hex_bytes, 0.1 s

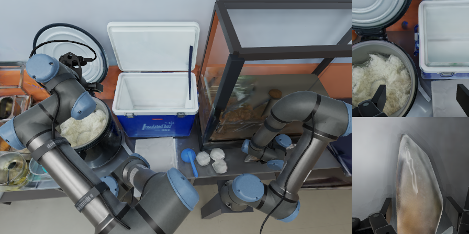R 571 1214 458, -11 99 8, -24 -10 97, 70. L -362 615 521, -5 87 49, 100 4 3, 88. Camera 1234, 1 84 54, 100 -2 0

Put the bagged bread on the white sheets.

8037FE80980080080032D800800800800800800000
